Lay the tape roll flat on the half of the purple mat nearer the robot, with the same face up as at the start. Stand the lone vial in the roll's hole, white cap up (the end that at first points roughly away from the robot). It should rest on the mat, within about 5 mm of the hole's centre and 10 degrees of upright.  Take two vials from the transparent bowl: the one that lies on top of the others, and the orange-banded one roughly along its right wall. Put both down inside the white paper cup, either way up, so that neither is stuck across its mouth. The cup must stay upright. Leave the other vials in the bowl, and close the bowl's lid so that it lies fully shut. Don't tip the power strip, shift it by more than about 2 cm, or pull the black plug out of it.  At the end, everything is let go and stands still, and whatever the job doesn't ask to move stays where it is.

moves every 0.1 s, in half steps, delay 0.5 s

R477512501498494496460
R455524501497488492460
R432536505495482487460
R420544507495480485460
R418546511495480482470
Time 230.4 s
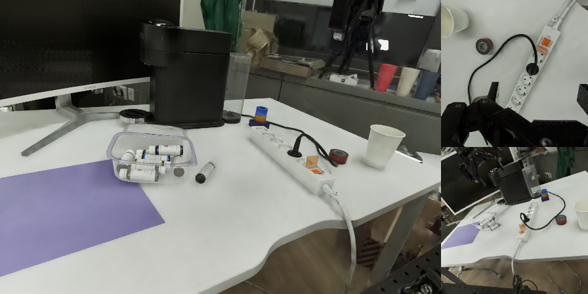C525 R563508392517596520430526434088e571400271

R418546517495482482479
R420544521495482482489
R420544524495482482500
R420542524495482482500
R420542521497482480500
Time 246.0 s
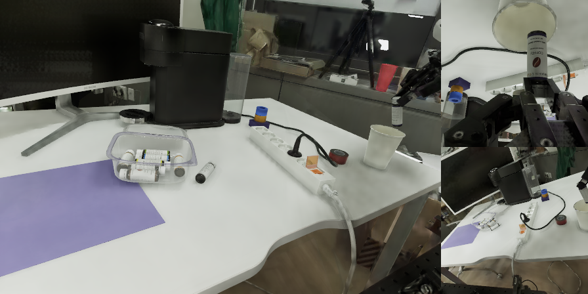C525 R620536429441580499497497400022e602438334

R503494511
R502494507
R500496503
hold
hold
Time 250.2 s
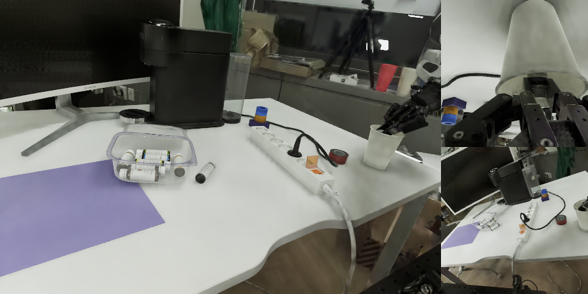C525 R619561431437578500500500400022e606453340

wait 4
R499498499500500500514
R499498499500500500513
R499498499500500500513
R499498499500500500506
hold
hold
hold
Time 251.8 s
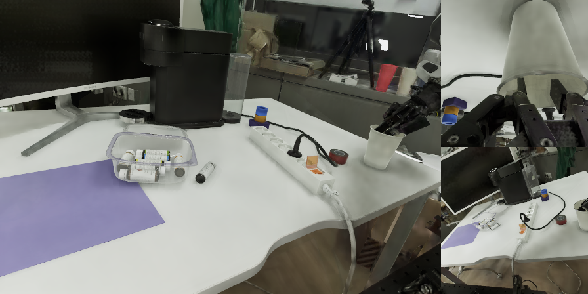C525 R619561431437578500500500400035e606453340

R500452497
R496430496499500499500
R491414492497500497500
R473428488495500485500
R458446486496498472500
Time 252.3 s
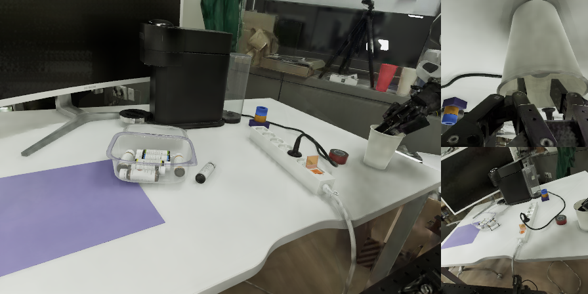C525 R619561431437578501500501400035e606452339

R444482483494498459500
R437510479493496449500
R436524475494496445500
R441526472495496444500
R451534470497498445500
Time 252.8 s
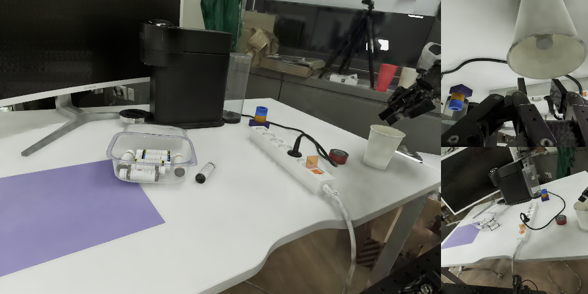C525 R619549433439579503500504400035e603446337

R458538472497498448500
R478528474497500462500
R485532478498500468500
R494530483496502472500
R498530487496502472500
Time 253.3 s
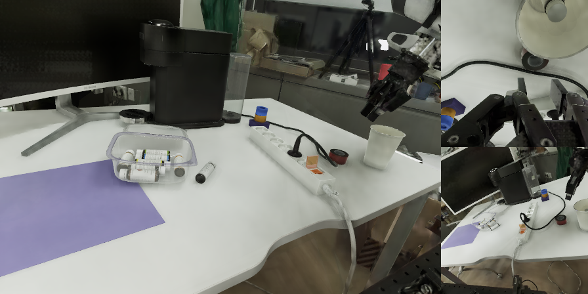C525 R606551434463593502505504400035e589433336

R494526492496502475500
R496522496499502477500
R497520497499502480500
R501518499499502483500
R503518500499502483500
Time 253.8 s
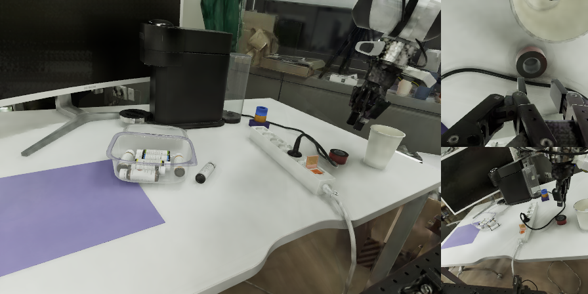C525 R599558431483599501508502400035e579429335

R503518503499502483500
R502518504499502483500
R503516506498502484500
R506512505498502487500
R510508507498502490500
